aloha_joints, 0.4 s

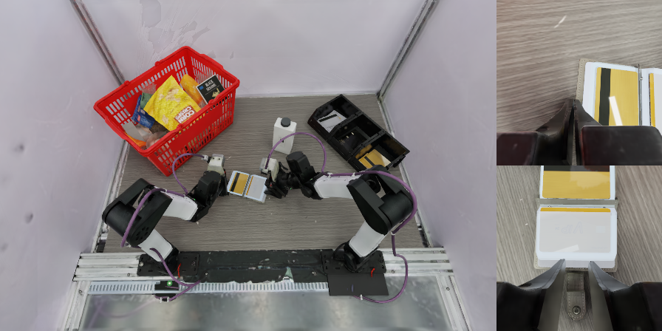R joints 34 96 37 16 -31 -25, 267 -36 28, 24 78 -58, 96 -29 0, 28. L joints -36 91 21 39 -17 -20, 306 125 19, 83 -26 -50, -21 -97 16, 0. Camera -171 10 952, 50 2 -86, -1 -100 -3
[-0.629, 1.592, 0.365, 0.686, -0.290, -0.344, 0.00, 0.591, 1.668, 0.647, 0.281, -0.535, -0.440, 0.32]

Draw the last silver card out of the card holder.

[-0.624, 1.591, 0.368, 0.664, -0.278, -0.343, 0.00, 0.618, 1.715, 0.692, 0.294, -0.515, -0.420, 0.32]
